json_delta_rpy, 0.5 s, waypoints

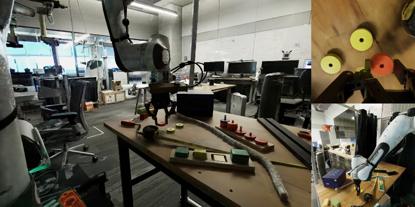R 509 195 32, 3 0 -100, -86 50 -3, 36. Camera 62 -300 259, 63 75 -21, 76 -65 -2

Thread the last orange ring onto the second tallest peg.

{"arm": {"position": {"x": 44.9, "y": -64.4, "z": 27.6}, "rotation": {"roll": -0.5, "pitch": -0.3, "yaw": 3.4}, "grip": 0.00}}
